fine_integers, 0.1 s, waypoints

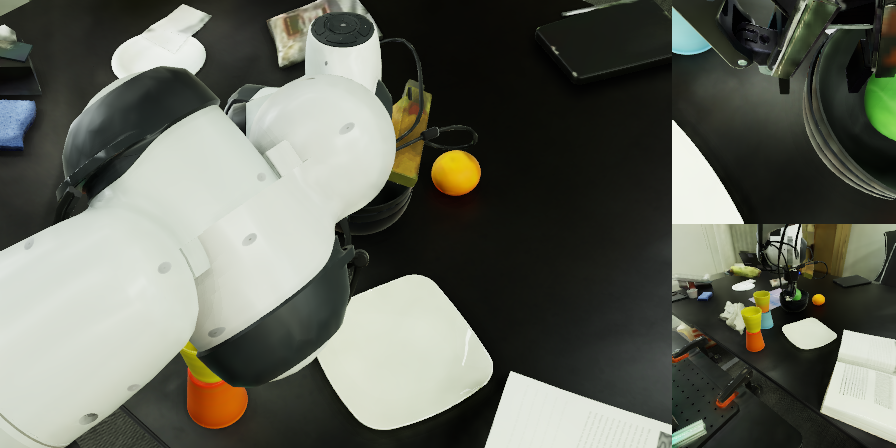R 716 174 98, 15 10 -98, 86 48 18, 43. Camera 103 -364 958, 50 45 -74, 67 -74 0
71610,17352,9766,15377,26408,2504,4332

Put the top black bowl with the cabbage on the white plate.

71724,17252,9602,15367,26219,2421,4448
